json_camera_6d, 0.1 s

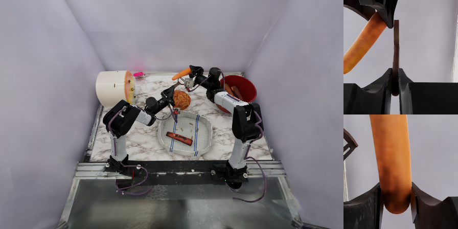R 112 -274 843, -76 -54 37, 7 -63 -78, 36. L 10 -158 847, 78 -60 17, 11 40 91, 9. Camera 853, 0 -49 -87
{"right": {"position": [0.112, -0.274, 0.843], "rotation": [-0.648, 0.563, -0.514, 0.072, -0.626, -0.776], "gripper": 0.036}, "left": {"position": [0.010, -0.158, 0.847], "rotation": [0.614, 0.693, -0.379, 0.108, 0.402, 0.909], "gripper": 0.009}}

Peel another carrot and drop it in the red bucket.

{"right": {"position": [0.112, -0.274, 0.846], "rotation": [-0.640, 0.567, -0.518, 0.068, -0.630, -0.773], "gripper": 0.000}, "left": {"position": [0.010, -0.166, 0.842], "rotation": [0.639, 0.666, -0.383, 0.148, 0.383, 0.912], "gripper": 0.000}}
